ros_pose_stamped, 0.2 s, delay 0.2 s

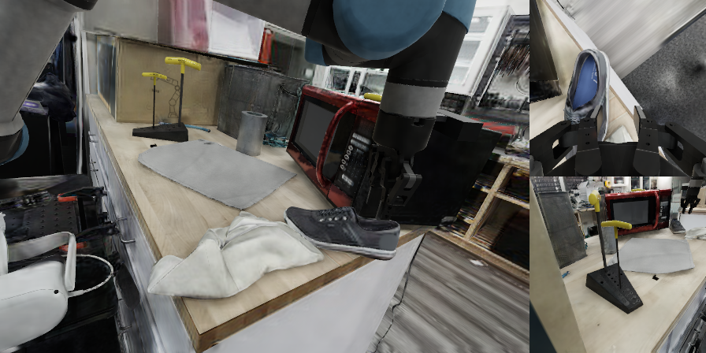R 656 -417 134, 14 -2 -99, -61 -79 -7, 38. Camera 240 -592 301, 61 70 -37, 79 -58 18
pose: {position: {x: 0.6559, y: -0.4172, z: 0.1340}, orientation: {x: -0.943, y: 0.326, z: -0.069, w: 0.015}}
gripper: {position: 0.0379}

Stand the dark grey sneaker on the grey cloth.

pose: {position: {x: 0.6582, y: -0.4220, z: 0.1252}, orientation: {x: -0.930, y: 0.361, z: -0.067, w: 0.014}}
gripper: {position: 0.0378}
